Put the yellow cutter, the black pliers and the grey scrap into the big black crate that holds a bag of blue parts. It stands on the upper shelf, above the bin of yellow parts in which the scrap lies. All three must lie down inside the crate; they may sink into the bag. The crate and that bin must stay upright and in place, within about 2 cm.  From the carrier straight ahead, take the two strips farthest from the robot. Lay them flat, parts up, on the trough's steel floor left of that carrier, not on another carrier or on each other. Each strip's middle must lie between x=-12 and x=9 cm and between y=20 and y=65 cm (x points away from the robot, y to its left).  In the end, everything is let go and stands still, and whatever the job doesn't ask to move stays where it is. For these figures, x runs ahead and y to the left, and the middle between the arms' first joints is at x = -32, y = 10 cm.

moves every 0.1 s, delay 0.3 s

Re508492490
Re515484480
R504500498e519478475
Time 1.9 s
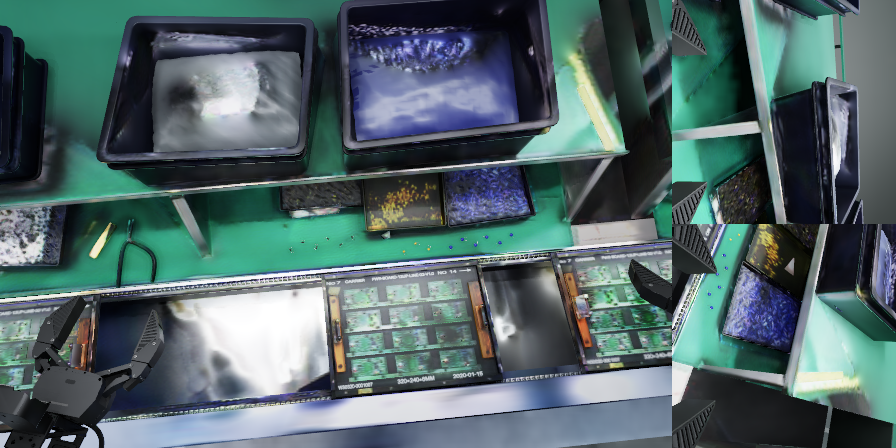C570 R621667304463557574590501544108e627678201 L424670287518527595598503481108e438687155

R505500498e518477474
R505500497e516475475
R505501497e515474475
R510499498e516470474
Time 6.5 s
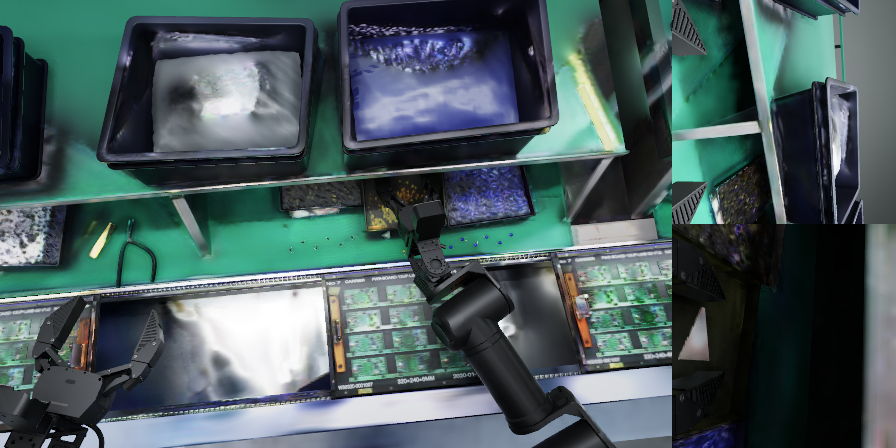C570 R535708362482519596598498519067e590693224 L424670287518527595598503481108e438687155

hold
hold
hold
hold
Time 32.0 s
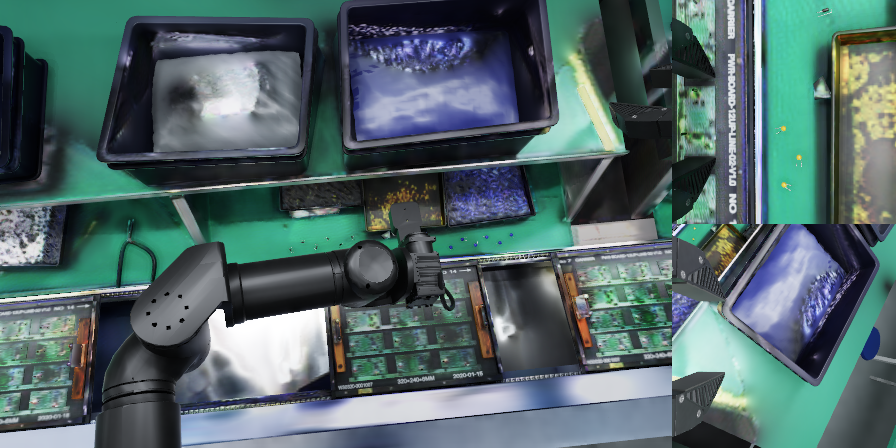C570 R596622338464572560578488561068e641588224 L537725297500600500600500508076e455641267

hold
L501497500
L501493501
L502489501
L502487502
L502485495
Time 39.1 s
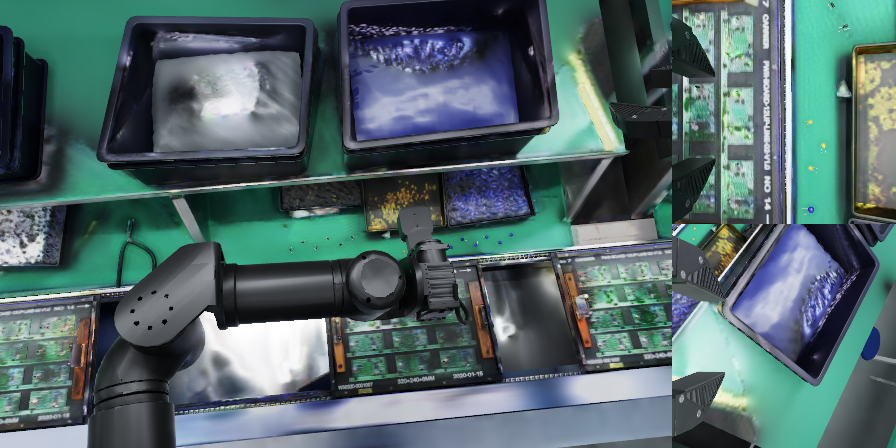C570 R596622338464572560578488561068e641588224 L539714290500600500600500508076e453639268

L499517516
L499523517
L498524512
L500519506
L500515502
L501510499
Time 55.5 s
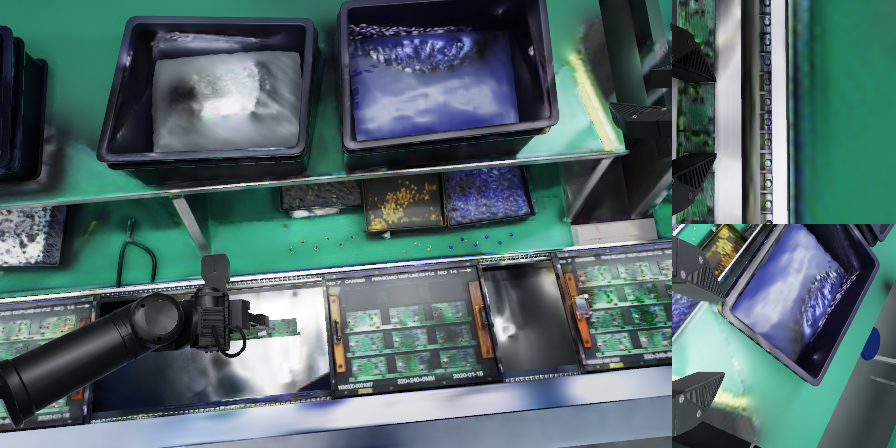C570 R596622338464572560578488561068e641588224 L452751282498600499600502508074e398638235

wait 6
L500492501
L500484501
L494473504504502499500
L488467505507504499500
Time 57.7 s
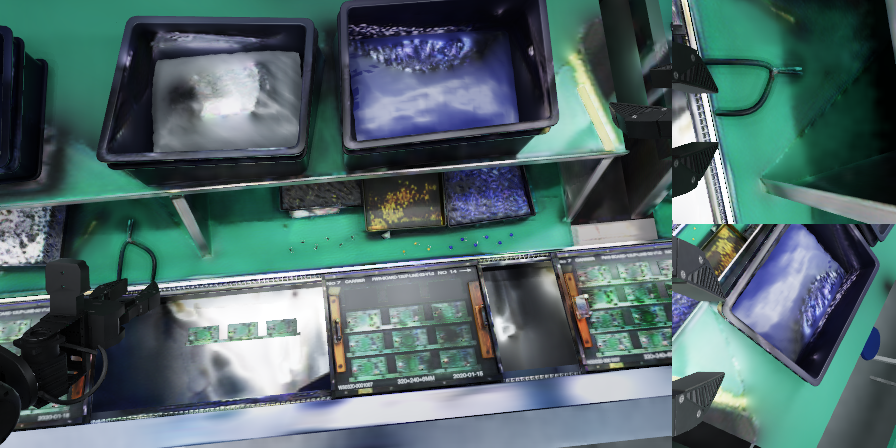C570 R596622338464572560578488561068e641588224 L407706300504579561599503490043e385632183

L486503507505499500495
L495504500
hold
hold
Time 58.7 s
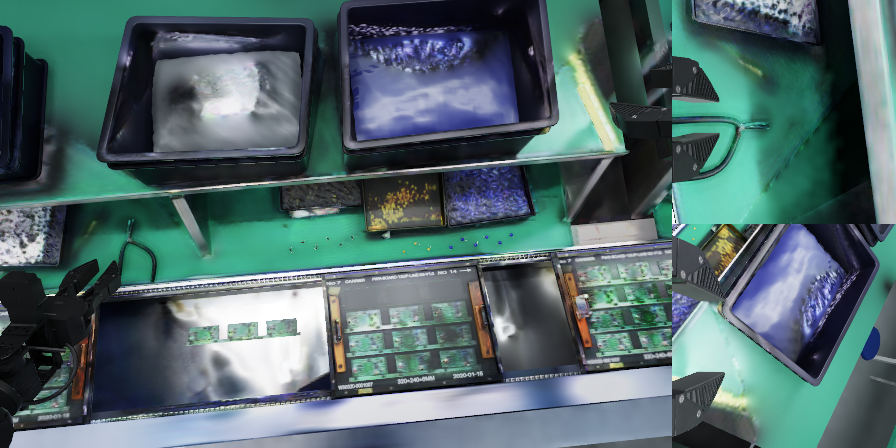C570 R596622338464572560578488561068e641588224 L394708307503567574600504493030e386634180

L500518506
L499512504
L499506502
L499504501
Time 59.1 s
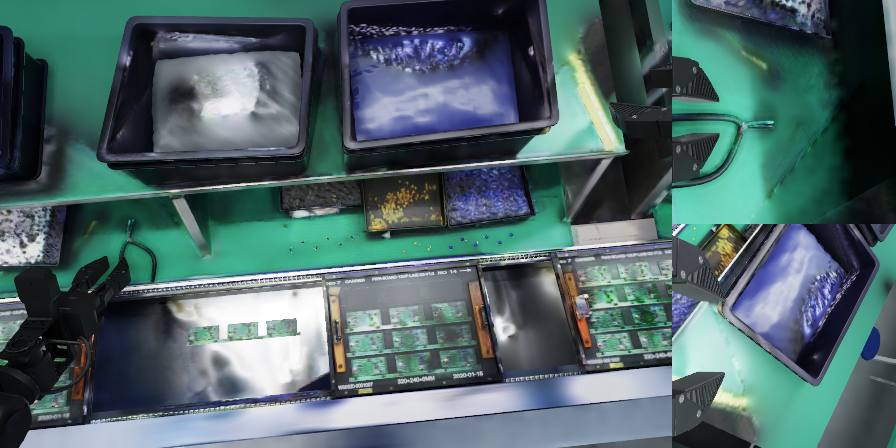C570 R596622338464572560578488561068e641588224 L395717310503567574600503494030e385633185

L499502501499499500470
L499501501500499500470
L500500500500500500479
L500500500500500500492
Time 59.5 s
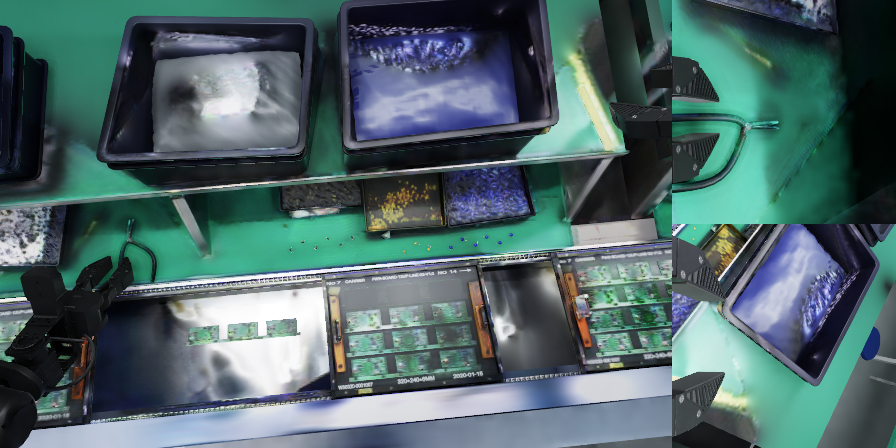C570 R596622338464572560578488561068e641588224 L395718311502567574600503494021e385633187

L500500500500500500492
L500499500500500500492
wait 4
L501492499
L501485497
L506472493500507499492
L512463489500514498492
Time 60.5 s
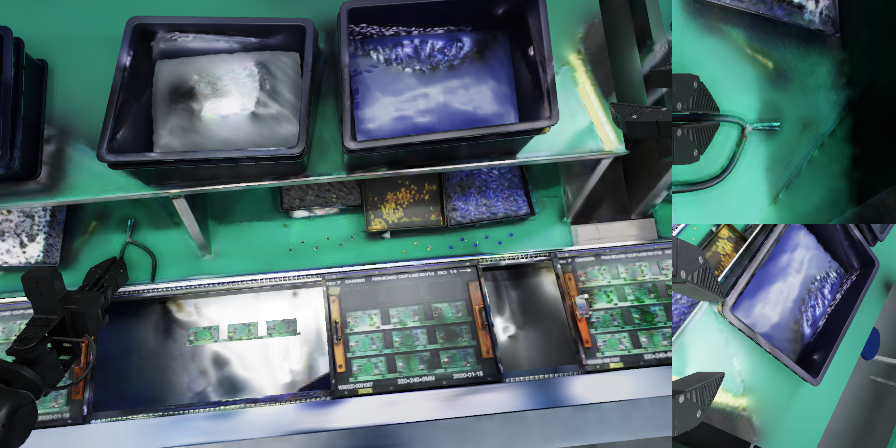C570 R596622338464572560578488561068e641588224 L395718310502568573600503494008e385633186

L519448483499521497492
L526439478498526496492
L531433483499523497492
L536436486500518497492
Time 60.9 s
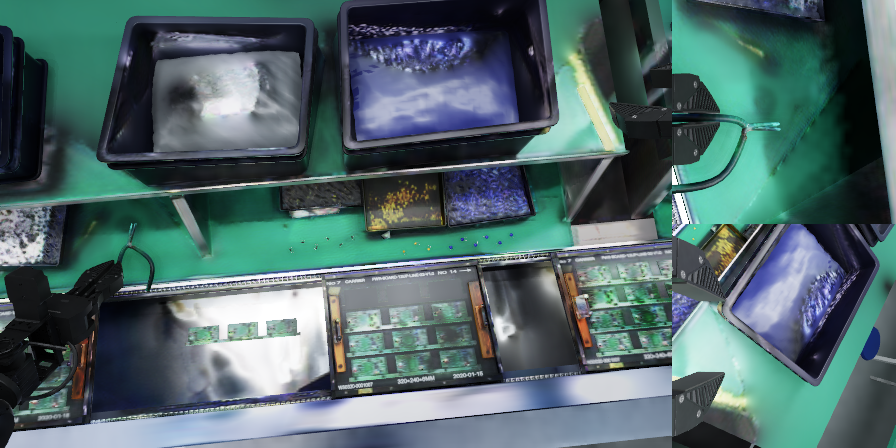C570 R596622338464572560578488561068e641588224 L401706304519570569597499475008e386633180

L547441493500512498492
L551446498500506499492
L557447502501504500492
L556449504
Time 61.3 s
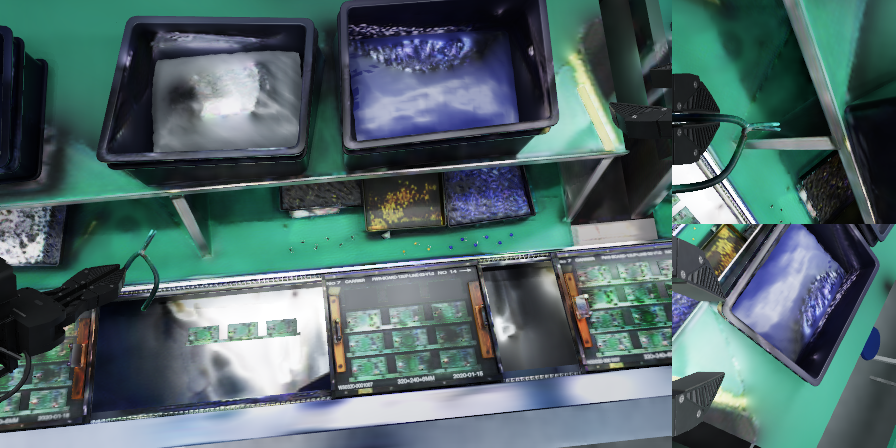C570 R596622338464572560578488561068e641588224 L416682298539570559587492452008e386631178

L556450504
L555450503501502500492
L555450504
L554451505
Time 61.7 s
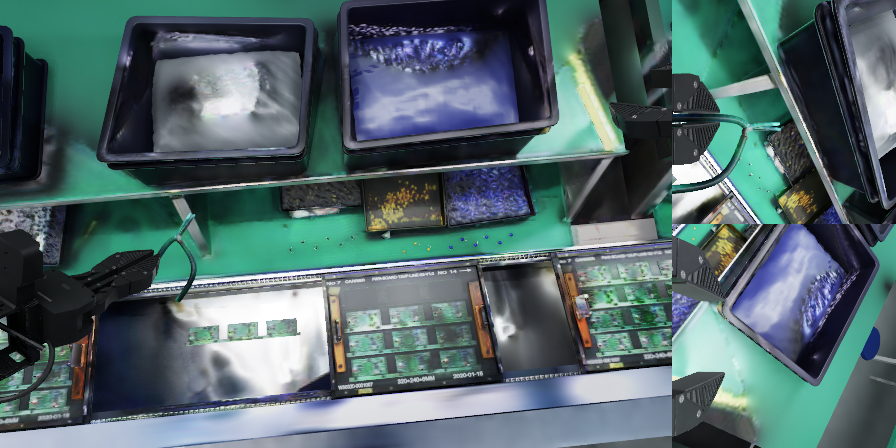C570 R596622338464572560578488561068e641588224 L439663299541570558586491449008e385627188

L556454509501500500492
L556457513
L559463522500499499492
L560469528499498499492e527461550
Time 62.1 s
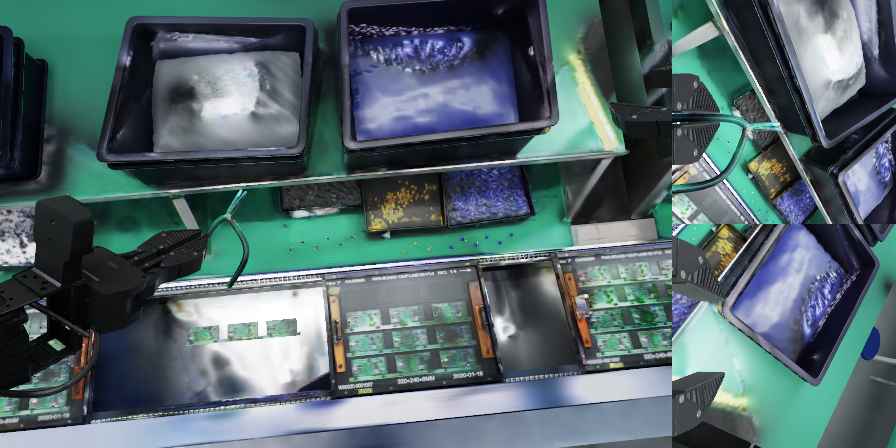C570 R596622338464572560578488561068e641588224 L462644301542571557585491449008e386618206

L558481536498497499492e534461549
L554486543499495500492
L552493547498495500492
L552496549497495500492
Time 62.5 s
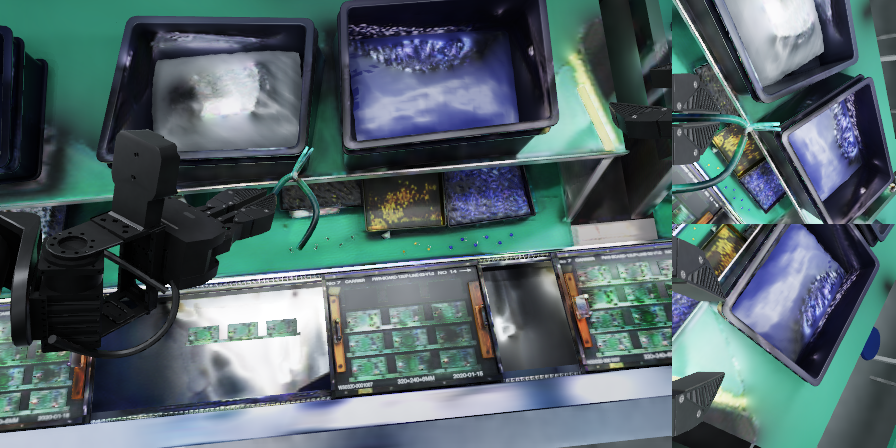C570 R596622338464572560578488561068e641588224 L487632312542570557586489451008e396606227

L551499551497495500492
L552498551497495500492
L551500552497494499492
L551502552497494499492
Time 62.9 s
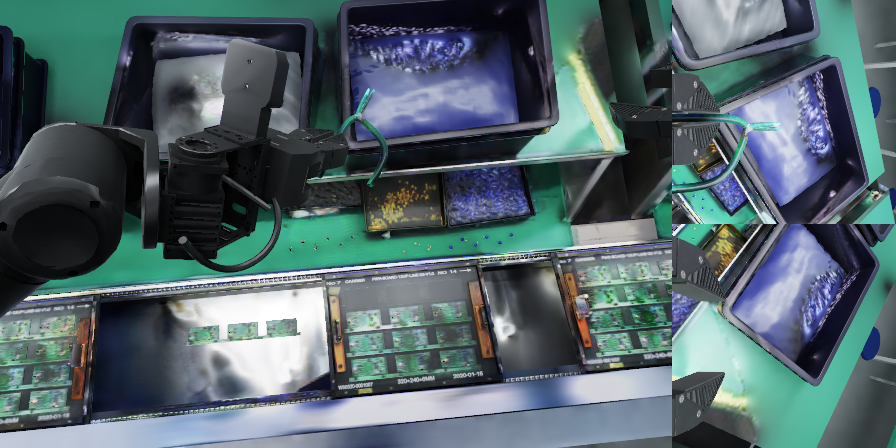C570 R596622338464572560578488561068e641588224 L508629332538572558589488456008e416596246

L543519546497493499492
L535532539497492500492
L524547531496492500492
L520552524496492499492
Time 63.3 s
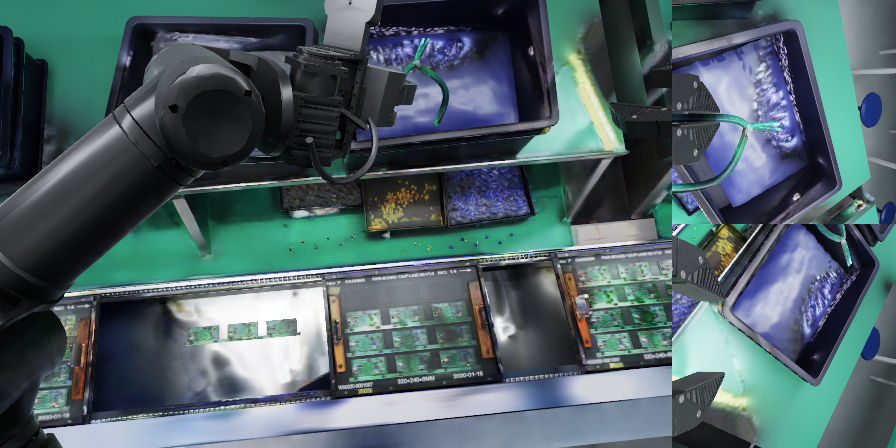C570 R596622338464572560578488561068e641588224 L528630351535574558592486463008e440594259

L511545516497494500492
L507536509498496501492
L502523506
L500520502
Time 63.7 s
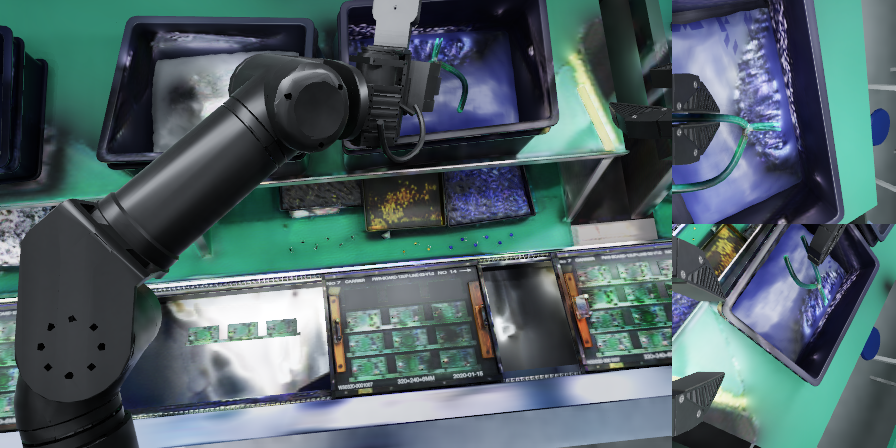C570 R596622338464572560578488561068e641588224 L536649361529577557595484473008e454601265

L500512500500500500518
L500505500500500500518
L500501501500500499516
L500501501500500500507
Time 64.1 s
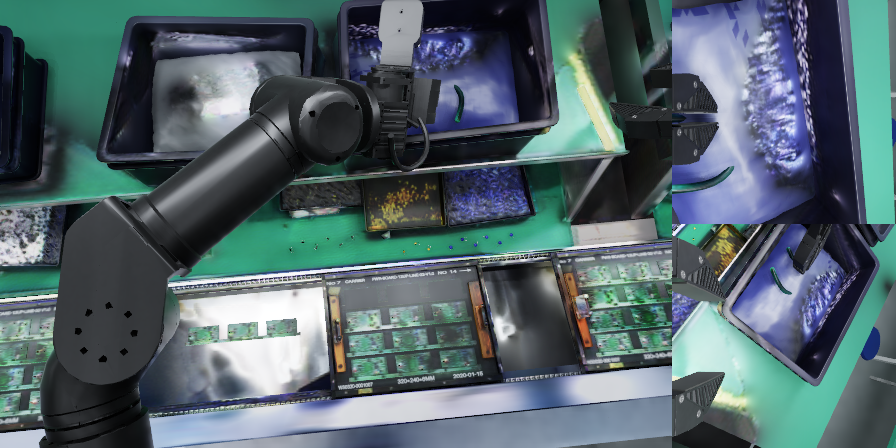C570 R596622338464572560578488561068e641588224 L537656362528577558596484475010e456605266

hold
hold
hold
hold
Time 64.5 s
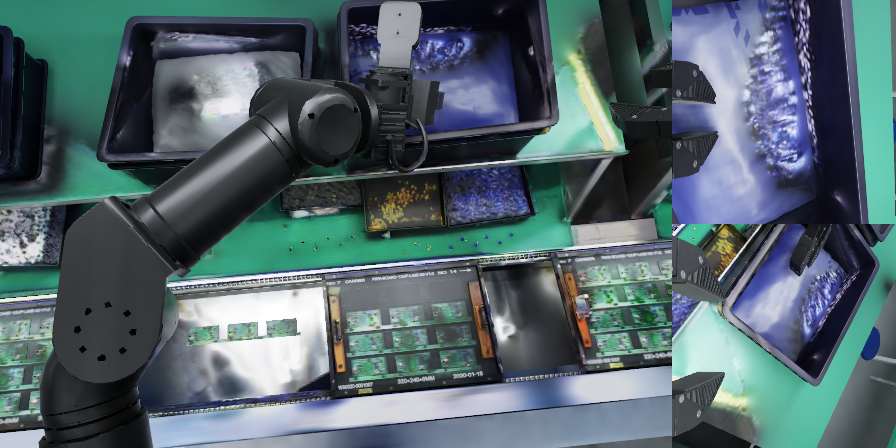C570 R596622338464572560578488561068e641588224 L537656363528577558595484475025e456605266

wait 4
L499490499
L498479498
L495458490
L492446482
L487442468
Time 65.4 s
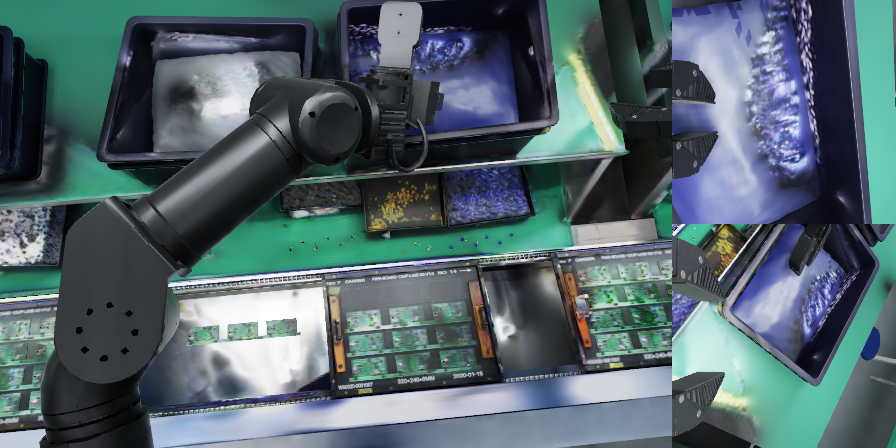C570 R596622338464572560578488561068e641588224 L536654362528577557596484475025e455603266

L483446456500500499500
L482469442499500500515
L483489434499501500515
L485509427498501501523e451508487
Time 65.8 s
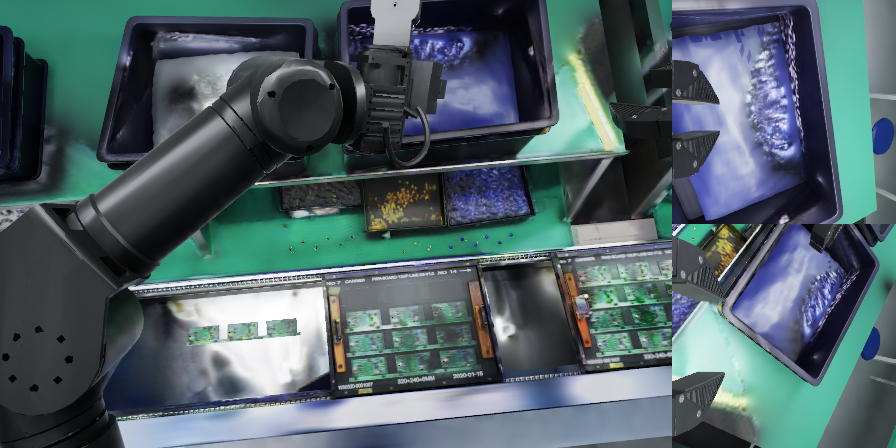C570 R596622338464572560578488561068e641588224 L531634350527578557596484477025e446596261

L485514428497500502516e459511487
L493528430494500502519
L497537435492498503513
L504549444489497504514
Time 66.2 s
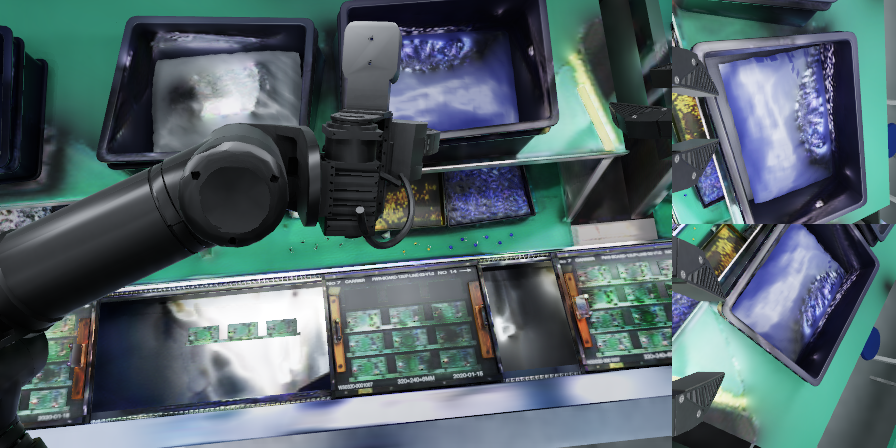C570 R596622338464572560578488561068e641588224 L524635323525580555597484479048e429595256

L509556452487496505509
L512563457486496505510
L514563459486496505507
L513566463485495506508
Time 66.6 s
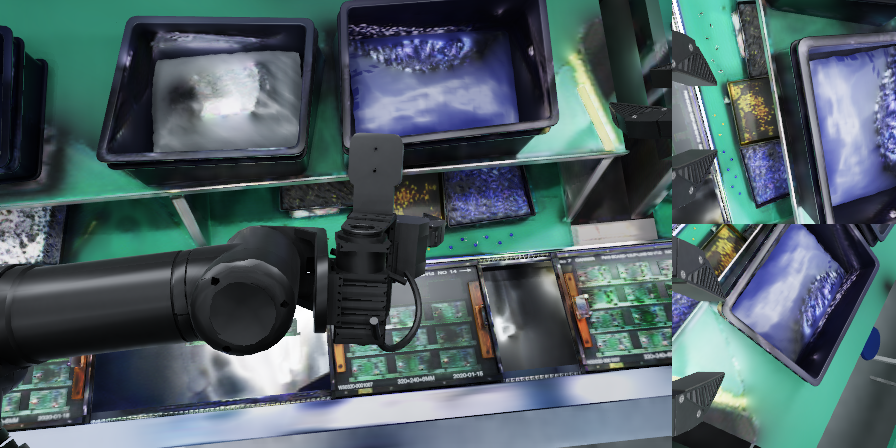C570 R596622338464572560578488561068e641588224 L526652301519588544598485487065e427600256

L513567466485495506505
L513569473485494506505
L513570479485494506500e532549515
L513568486485494506500e529555511
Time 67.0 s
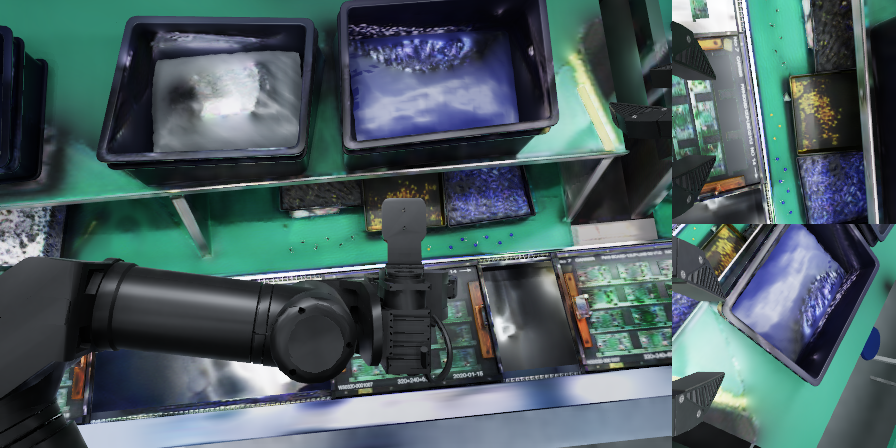C570 R596622338464572560578488561068e641588224 L532678287511596526599490496073e437609263

L513567488484493505500
L510550494489495504500
L506534497493497502500
L503515499497498501500e504522498
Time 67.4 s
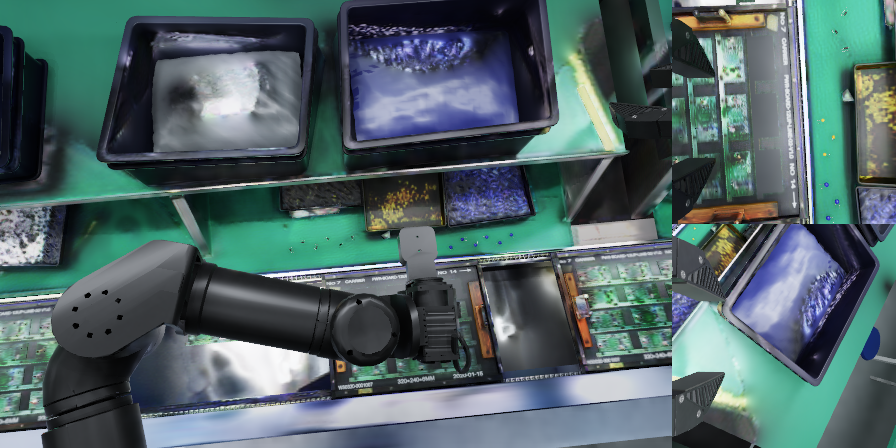C570 R596622338464572560578488561068e641588224 L538705280502600506600498505076e448624268

L500505499e499516498
L502500498
hold
hold
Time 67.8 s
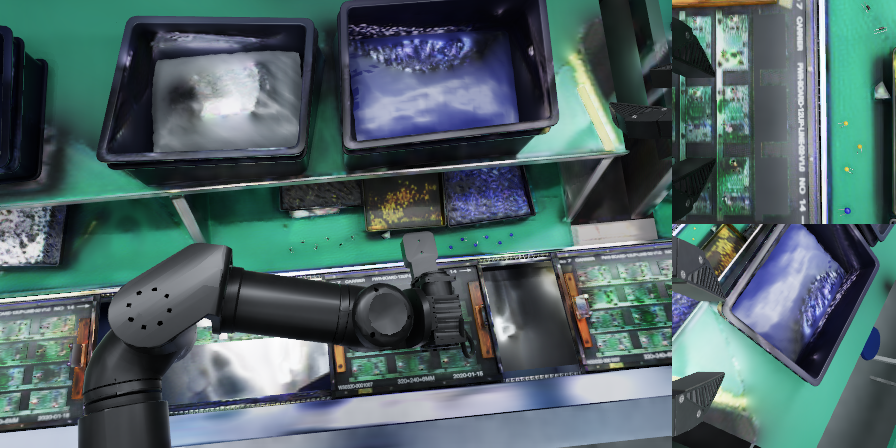C570 R596622338464572560578488561068e641588224 L539713279500600500600500508076e453633268

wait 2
L497509508
L495520515
L494526514
L495525510e500520497
L497519505e501520496
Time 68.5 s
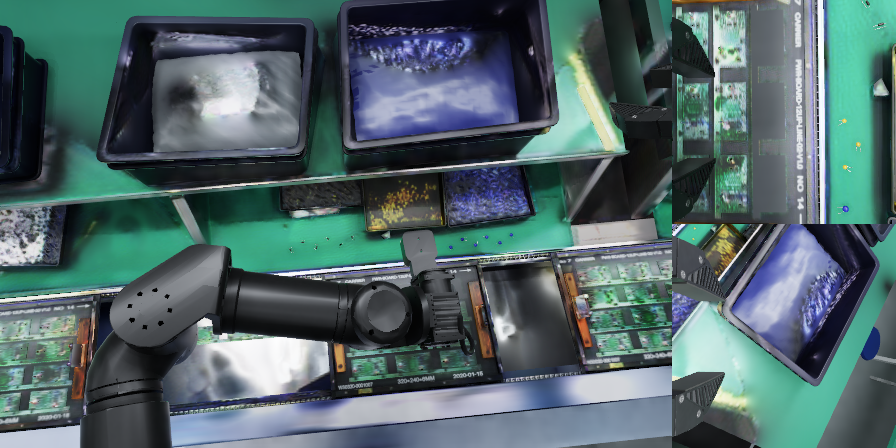C570 R596622338464572560578488561068e641588224 L539716283500600501600500508076e452635268

L499516499
L501510498
L501508498
L500505498499501501479
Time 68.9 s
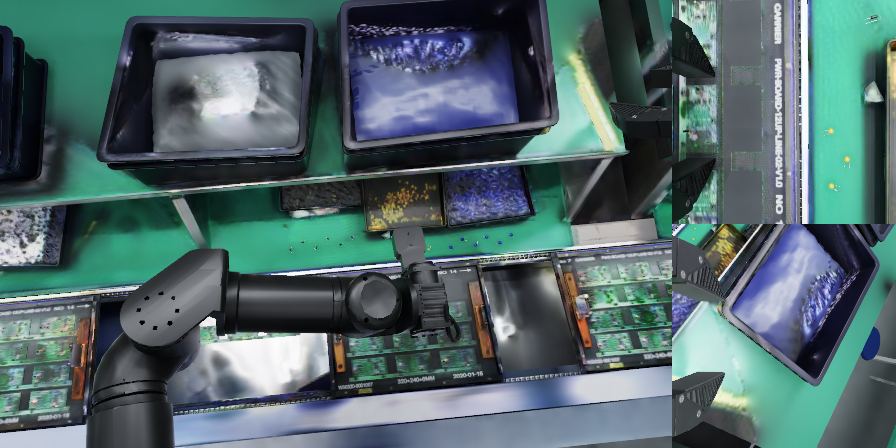C570 R596622338464572560578488561068e641588224 L537724286500600500600500509076e452640267

L500503498499501501479
L500501498499500500483
L498503497500500501489
L498503498500500501489
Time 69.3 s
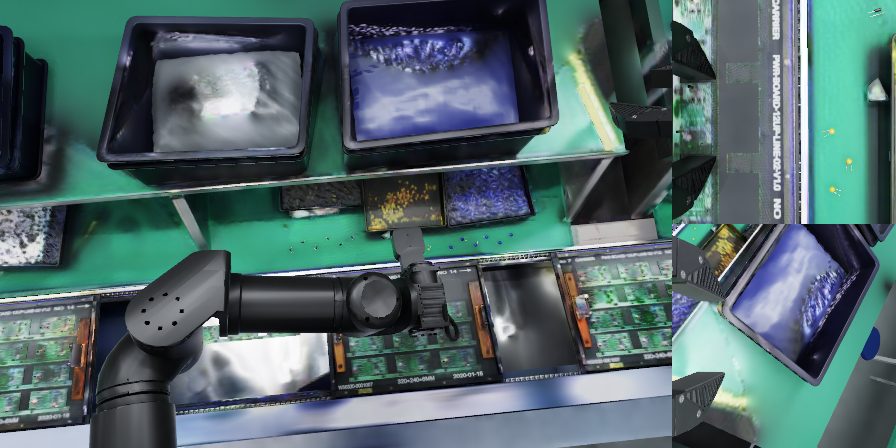C570 R596622338464572560578488561068e641588224 L538725286500600500600500508067e453641267

L499503498499500501489
L499503498
L498503498
L498503498
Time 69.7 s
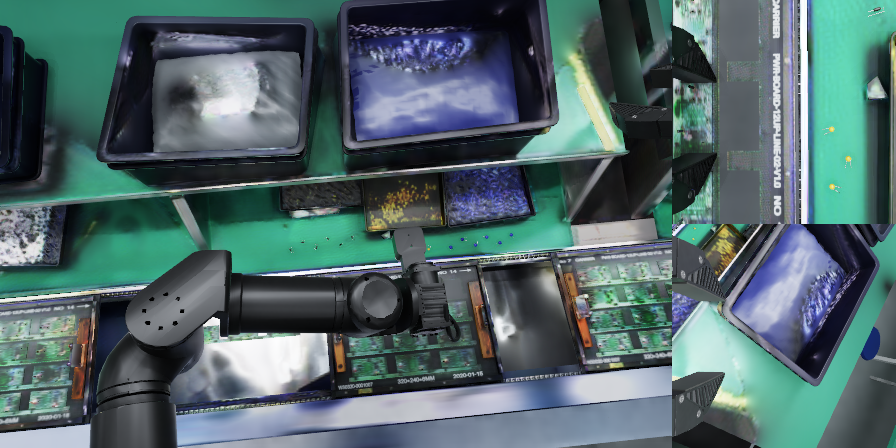C570 R596622338464572560578488561068e641588224 L538725286500600500600500509067e453641267

L498503498
L498503498
L498503498
L498503498
L498503498
L499496498
L499489498
L500473496
L502460497
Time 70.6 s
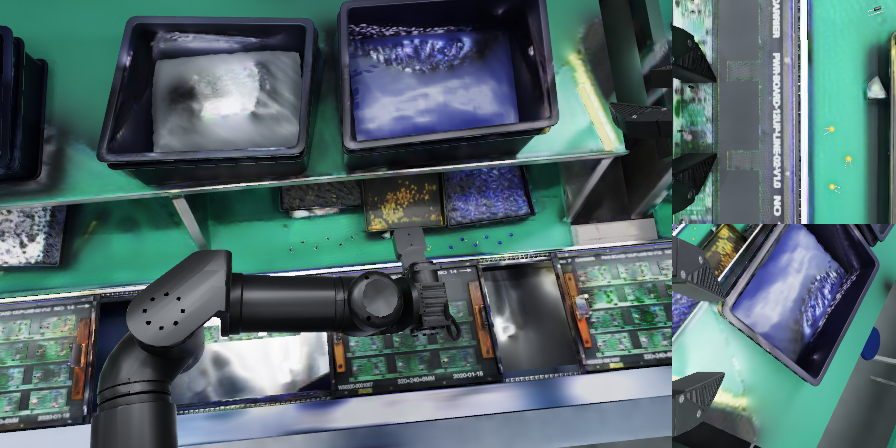C570 R596622338464572560578488561068e641588224 L538725286500600500600500509067e453640267

L487454493
L469453489
L448471489
L437488490
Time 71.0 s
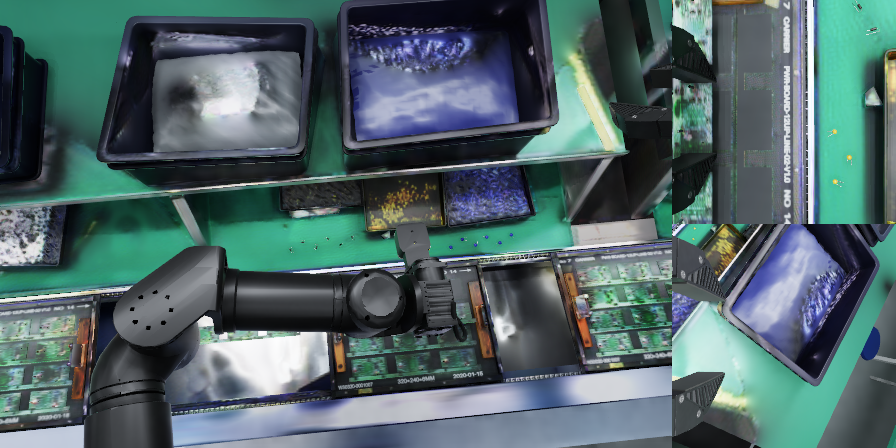C570 R596622338464572560578488561068e641588224 L535713283498600498600502509067e447637267

L429499488
L430499487e433483467
L430499488e436480459
L428498489
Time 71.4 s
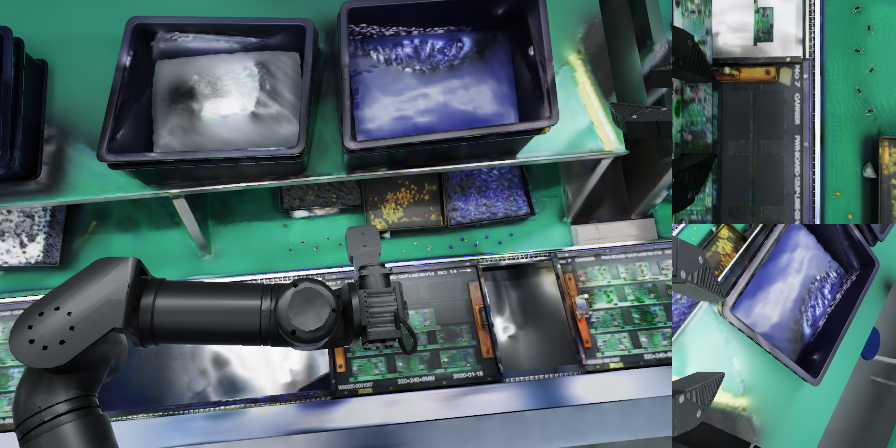C570 R596622338464572560578488561068e641588224 L510706278499600499600501509067e425631259

L429499489
L430499489
L434510490e461496440
L437520491e470500443
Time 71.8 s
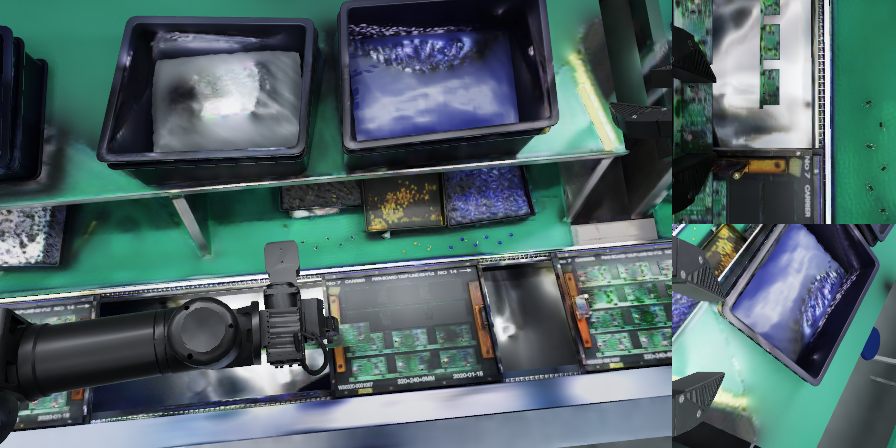C570 R596622338464572560578488561068e641588224 L481706272499600499600501509067e401627240

L455537493
L473550496
L489559494
L495562495
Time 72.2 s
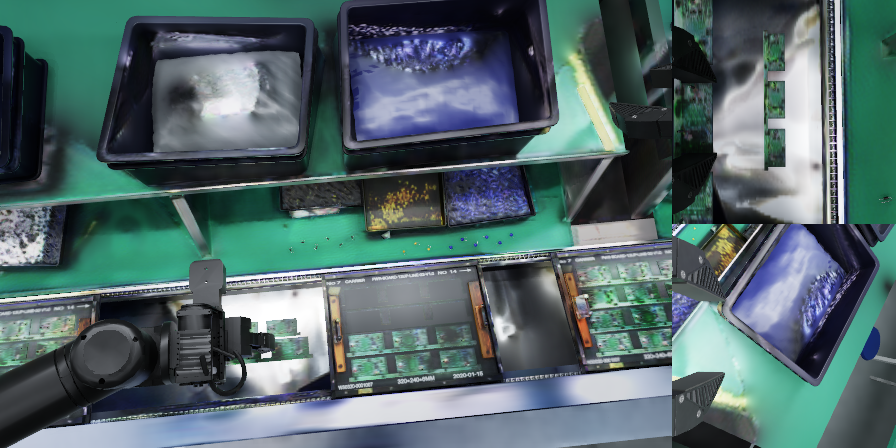C570 R596622338464572560578488561068e641588224 L457714269499600501600501509067e389628221

L499558496
L498556496
L499539497
L500525497
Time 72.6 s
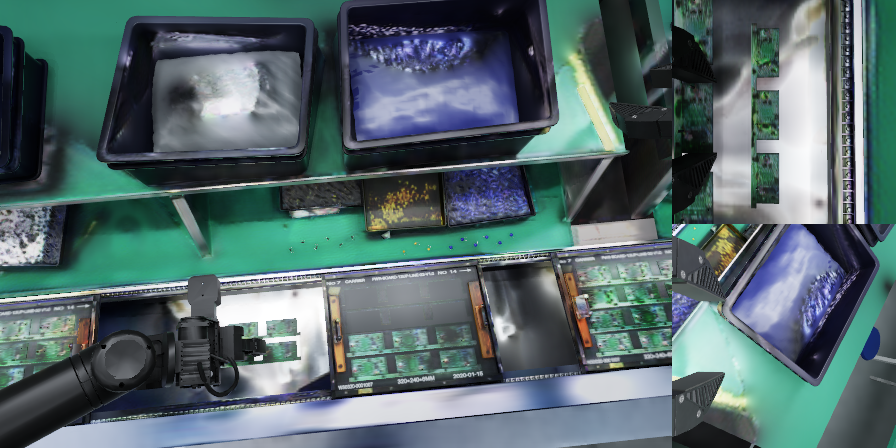C570 R596622338464572560578488561068e641588224 L454738268499600500600501509067e390633222

L501514500
L501511500
L501506500501501499514
L501502500501501499512
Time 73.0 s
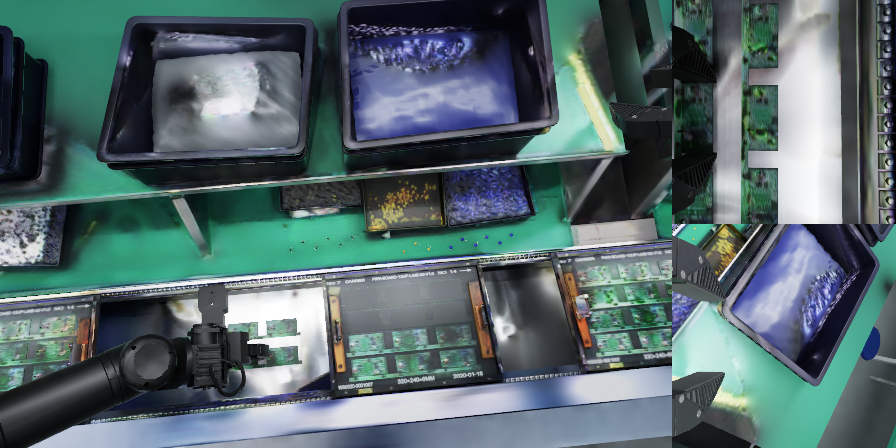C570 R596622338464572560578488561068e641588224 L453750267499600499600501509067e392638226

L501500500500500500510
L502499500e501497504
hold
L501499502
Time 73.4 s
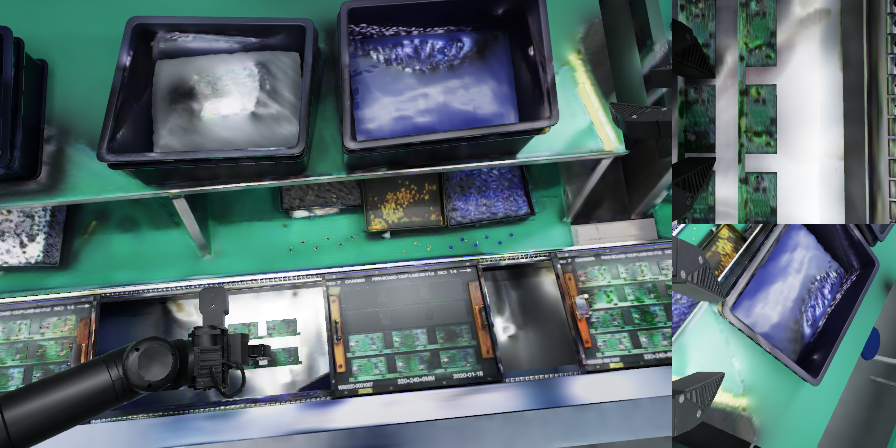C570 R596622338464572560578488561068e641588224 L453752267499600500600501508077e393638226

hold
hold
hold
hold
